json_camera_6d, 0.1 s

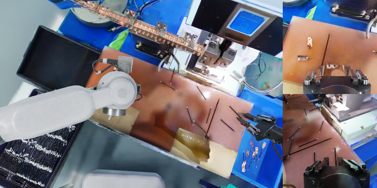R 357 80 756, -45 -33 83, 77 -62 17, 19. L -46 -27 792, 5 -7 100, 99 14 -4, 49. Camera 771, 0 -27 -96
{"right": {"position": [0.357, 0.080, 0.756], "rotation": [-0.458, -0.712, -0.533, 0.765, -0.621, 0.171], "gripper": 0.019}, "left": {"position": [-0.046, -0.027, 0.792], "rotation": [0.138, -0.988, -0.076, 0.989, 0.141, -0.038], "gripper": 0.049}}

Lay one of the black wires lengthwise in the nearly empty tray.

{"right": {"position": [0.356, 0.079, 0.757], "rotation": [-0.458, -0.710, -0.535, 0.766, -0.621, 0.169], "gripper": 0.018}, "left": {"position": [-0.046, -0.030, 0.791], "rotation": [0.137, -0.987, -0.077, 0.989, 0.141, -0.039], "gripper": 0.049}}
